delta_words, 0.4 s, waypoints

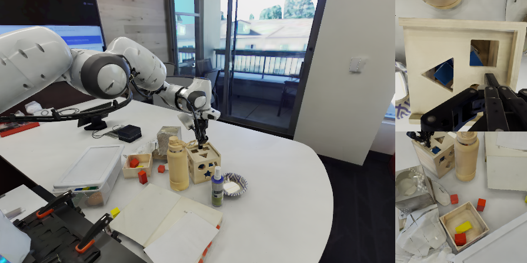R 1 516 848, -4 100 -1, -37 0 93, 0. Camera 658, -1 45 89, 100 2 0

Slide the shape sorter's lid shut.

R left 5 up 24 near 2 cw 2 tipright 2 open 40
